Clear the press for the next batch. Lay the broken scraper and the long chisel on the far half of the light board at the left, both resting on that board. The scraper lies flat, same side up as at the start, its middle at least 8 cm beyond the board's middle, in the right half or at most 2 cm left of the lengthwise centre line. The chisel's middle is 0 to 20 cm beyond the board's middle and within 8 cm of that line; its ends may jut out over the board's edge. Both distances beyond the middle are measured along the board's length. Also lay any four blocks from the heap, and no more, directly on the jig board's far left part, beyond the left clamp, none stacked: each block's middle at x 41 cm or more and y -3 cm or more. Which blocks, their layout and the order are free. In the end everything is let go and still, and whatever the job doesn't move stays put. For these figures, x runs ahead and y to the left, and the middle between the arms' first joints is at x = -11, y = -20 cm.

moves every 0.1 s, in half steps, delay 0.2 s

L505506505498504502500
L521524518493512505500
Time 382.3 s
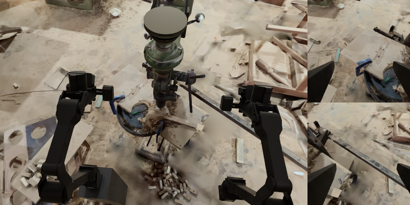C560 R595680361506567574600499492087 L440676375507563577600499492085

L542550536486522512500
L562578548477534516500
L580602553472544517500
L592620550470552519500
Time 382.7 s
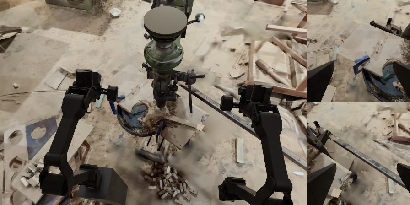C560 R595680361506568573600499492087 L449688382514573567596505474085

L601638539468556520500
L603644527470556519500
L600648510471556515500
L588638496473550513500
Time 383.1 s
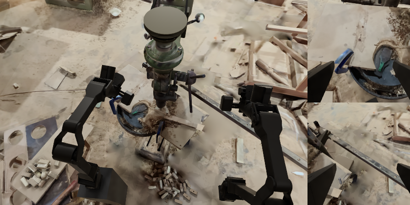C560 R595680361506568573600499492087 L469716388525588540578506438085

L574620487478544510500
L554590486484532507500
L532554490491520502500
L513518498498508502500
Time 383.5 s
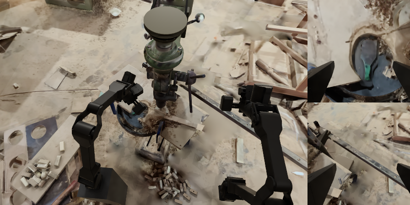C560 R595680361506568574600499492087 L481737386528594520559500419085

L502504500
hold
hold
hold
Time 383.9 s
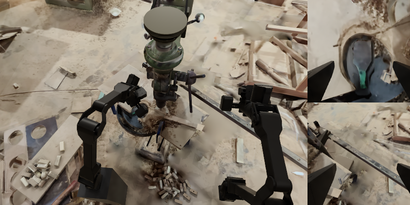C560 R595680361506568574600499492087 L483740385528594518557499417085

L502502500500498500460
L504506501500498500460
L502508502502498500474
L502508500502498498495
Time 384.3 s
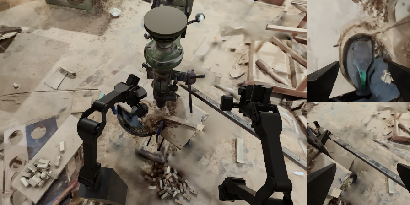C560 R595680361506568574600499492087 L483740385528594518557499418050

L502508502500498498510
L502508500
L502508502
L504508501502498500500
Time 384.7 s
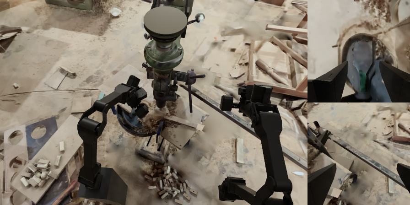C560 R595680361506568574600499492087 L483742386528594519558499418045

L502508502
L502510502
L504508501
L502508500500498500500
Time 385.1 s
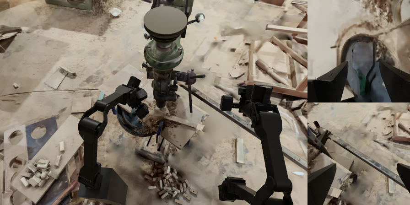C560 R595680361506568574600499492087 L484744386528594520559500419045

L502508502
L500506502
L500506502
L500508500
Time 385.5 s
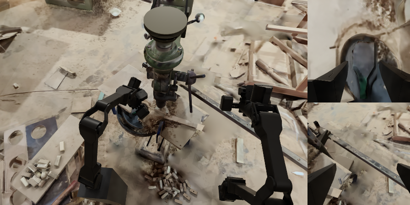C560 R595680361506568573600499492087 L484746386527594520559500420045

L500510500
L502508500
L500508500
L500510500
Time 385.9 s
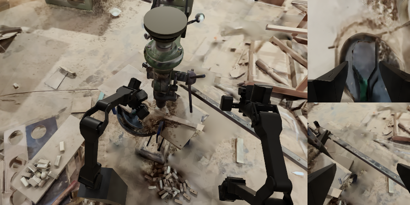C560 R595680361506568573600499492087 L484747386527594520559500419045

L500510500
L500510500
L500508500
L500510500
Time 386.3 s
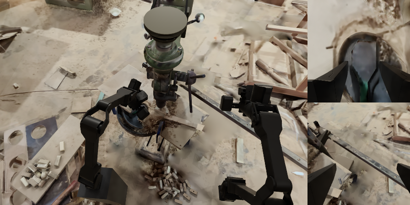C560 R595680361506568573600499492087 L484749386527594520559500419045

L500508500
L500500500
hold
hold
